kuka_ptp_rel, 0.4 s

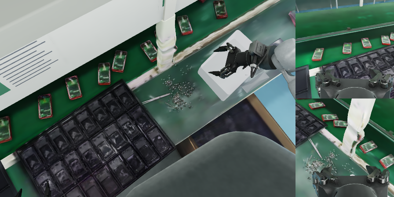R joints 64 -35 -93 110 20 -25 -59, 378 -465 233, 57 30 -77, 68 -70 23, 89. L joints 116 -69 -71 -137 -24 34 32, 302 321 224, 79 -24 -57, -29 -96 1, 89. Camera 114 -9 1080, 29 -17 -94, -51 -86 0

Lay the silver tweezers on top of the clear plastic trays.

R: PTP_REL {A1 -12.32, A2 22.01, A3 -4.42, A4 -4.19, A5 10.00, A6 2.94, A7 11.23}
